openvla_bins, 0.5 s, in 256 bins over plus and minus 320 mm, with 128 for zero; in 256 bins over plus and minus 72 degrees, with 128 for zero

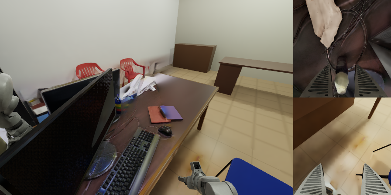R 275 526 771, 3 48 88, 100 -2 -2, 119. L -620 301 708, -6 72 69, -96 14 -24, 72. Base. Camera 670, 0 -86 -50

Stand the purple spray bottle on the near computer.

128 128 128 128 128 128 252 128 128 128 128 128 128 111 128 128 128
